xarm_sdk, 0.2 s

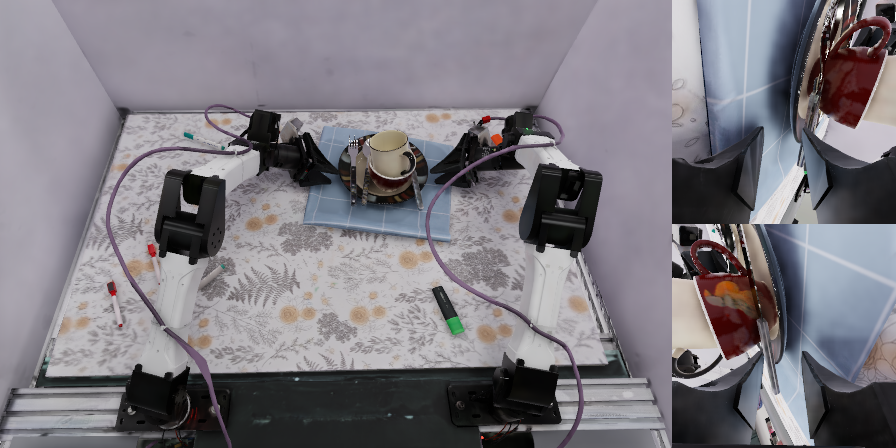R 514 -250 41, 31 83 -46, -10 -45 -89, 35. L 523 13 31, 25 -84 -49, 9 -48 87, 35. Camera -101 15 831, 52 -2 -86, -2 -100 1
right.set_servo_cartesian([514.3, -250.1, 40.8, -117.3, -3.2, -18.5])
right.set_gripper_position(321)
left.set_servo_cartesian([523.2, 12.8, 30.8, 119.3, -2.7, 14.8])
left.set_gripper_position(329)

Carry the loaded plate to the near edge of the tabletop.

right.set_servo_cartesian([520.7, -235.0, 35.1, -117.9, -3.4, -18.0])
right.set_gripper_position(323)
left.set_servo_cartesian([529.8, -1.3, 35.1, 118.2, -4.0, 14.7])
left.set_gripper_position(334)
